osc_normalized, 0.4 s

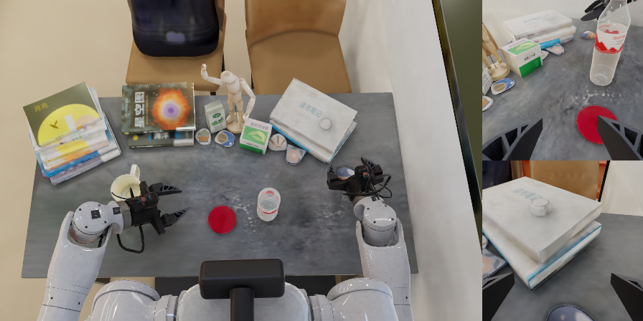R 432 -307 87, 86 12 -50, 14 -99 1, 89. L 312 172 153, 35 -77 -54, -91 -41 -1, 61. Camera 13 -9 1305, 34 1 -94, -1 -100 -2

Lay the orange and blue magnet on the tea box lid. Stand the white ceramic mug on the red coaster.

[-0.062, -0.029, -0.030, -0.007, 0.032, 0.010, -1.00, 0.001, 0.145, 0.000, 0.058, 0.020, 0.071, -0.34]
